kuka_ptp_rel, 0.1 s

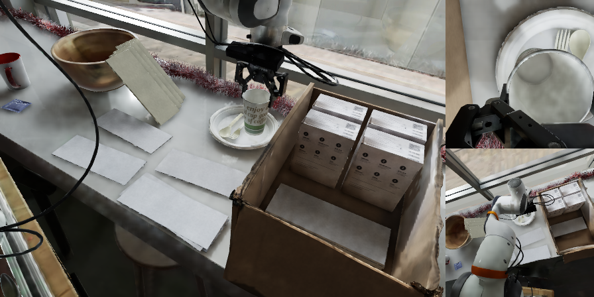R joints -9 47 3 -80 -5 123 -19, 705 -94 128, -8 -2 -100, -27 96 0, 80. Camera 134 -542 603, 52 53 -68, 73 -69 2

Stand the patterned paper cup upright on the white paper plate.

PTP_REL {A1 0.01, A2 0.25, A3 -0.02, A4 -0.06, A5 -0.01, A6 0.31, A7 0.01}
GRIP(81.0)
